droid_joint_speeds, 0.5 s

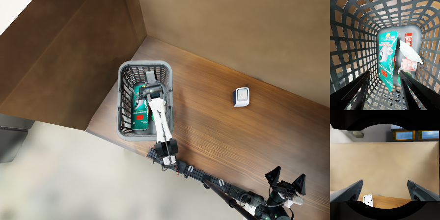R joints 2 3 17 13 -5 1, 200 -230 384, 89 11 44, 10 -99 3, 103. L joints 37 107 108 -76 -16 16, 296 529 233, 5 37 -93, 38 -87 -32, 62. Camera 92 328 1199, 17 7 -98, 41 -91 0

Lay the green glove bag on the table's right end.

[0.00, 0.02, 0.11, 0.04, 0.02, -0.02, 0.00, -0.07, 0.20, 0.00, 0.03, -0.14, -0.09, 0.46]
